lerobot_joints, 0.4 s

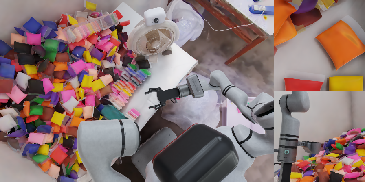R joints -4 106 -100 -56 -50 -82 52, 265 -96 127, 38 92 -4, 93 -38 1, 63. L joints -125 -107 54 -104 98 21 -135, 186 134 17, -12 0 -99, 6 -100 0, 48. Camera 180 42 849, 21 -16 -97, -61 -79 0
{"right_j1.pos": -4.2, "right_j2.pos": 105.9, "right_j3.pos": -100.4, "right_j4.pos": -56.1, "right_j5.pos": -50.4, "right_j6.pos": -81.8, "right_j7.pos": 51.7, "right_grip.pos": 99, "left_j1.pos": -124.9, "left_j2.pos": -106.5, "left_j3.pos": 53.6, "left_j4.pos": -104.0, "left_j5.pos": 97.9, "left_j6.pos": 21.3, "left_j7.pos": -134.9, "left_grip.pos": 74}

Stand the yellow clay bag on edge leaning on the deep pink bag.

{"right_j1.pos": -4.2, "right_j2.pos": 105.9, "right_j3.pos": -100.4, "right_j4.pos": -56.1, "right_j5.pos": -50.4, "right_j6.pos": -81.8, "right_j7.pos": 51.7, "right_grip.pos": 100, "left_j1.pos": -126.9, "left_j2.pos": -105.3, "left_j3.pos": 54.0, "left_j4.pos": -105.6, "left_j5.pos": 99.2, "left_j6.pos": 22.4, "left_j7.pos": -136.1, "left_grip.pos": 44}
